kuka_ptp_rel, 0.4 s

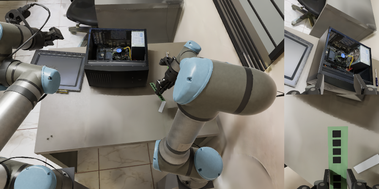R joints 71 -78 122 -112 -71 -43, 419 -215 142, -21 42 -88, 30 -83 -47, 29. L joints 71 -107 121 -148 -97 -37, 520 243 458, 63 -33 -70, 9 -86 49, 50. Camera -110 4 1079, 48 -11 -87, -12 -99 6

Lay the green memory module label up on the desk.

R: PTP_REL {A1 0.42, A2 4.87, A3 -9.98, A4 25.55, A5 12.06, A6 -12.38}
R: GRIP(0.5)
L: PTP_REL {A1 -0.31, A2 13.63, A3 7.04, A4 -34.53, A5 -10.54, A6 -15.97}
